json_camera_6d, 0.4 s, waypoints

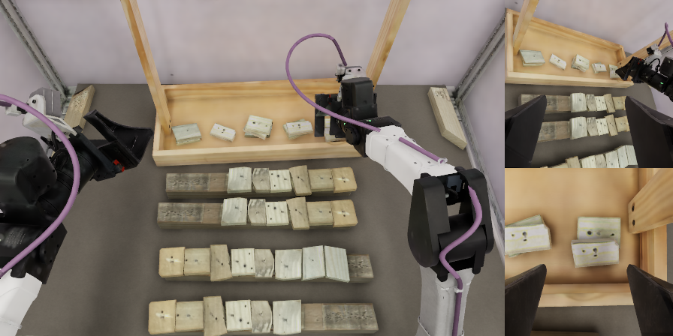R 216 -112 975, -1 -33 94, 100 -4 0, 87. L -212 -51 657, 31 -70 64, 80 -17 -57, 88. Camera 875, -1 -51 -86
{"right": {"position": [0.216, -0.112, 0.975], "rotation": [-0.034, -0.943, -0.331, 0.999, -0.036, -0.002], "gripper": 0.087}, "left": {"position": [-0.212, -0.051, 0.657], "rotation": [-0.511, -0.691, -0.512, 0.803, -0.172, -0.570], "gripper": 0.088}}

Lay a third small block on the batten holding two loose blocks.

{"right": {"position": [0.220, -0.119, 0.987], "rotation": [-0.039, -0.945, -0.325, 0.999, -0.039, -0.007], "gripper": 0.088}, "left": {"position": [-0.212, -0.051, 0.657], "rotation": [-0.511, -0.690, -0.512, 0.803, -0.171, -0.570], "gripper": 0.088}}
